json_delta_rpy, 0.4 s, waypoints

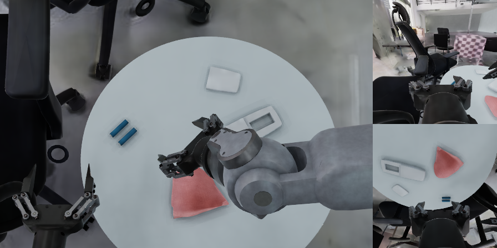R 379 -35 111, 46 31 -83, -57 82 0, 84. L 358 164 139, 92 -17 -34, -18 -98 0, 89. Camera 107 -2 1051, 30 -5 -95, -18 -98 0

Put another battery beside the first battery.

{"right": {"position": {"x": -14.2, "y": -15.9, "z": 17.4}, "rotation": {"roll": 1.1, "pitch": -0.9, "yaw": 0.5}, "grip": 1.00}, "left": {"position": {"x": 0.1, "y": 0.1, "z": -0.3}, "grip": 1.00}}
